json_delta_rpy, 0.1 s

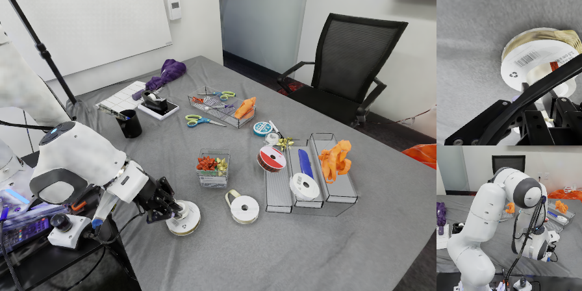R 360 -376 63, 39 -27 -88, 57 82 0, 18. Camera 301 -730 599, 38 63 -68, 81 -58 -8

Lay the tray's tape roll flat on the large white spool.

{"arm": {"position": {"x": 0.2, "y": -0.1, "z": -3.1}, "grip": 0.00}}
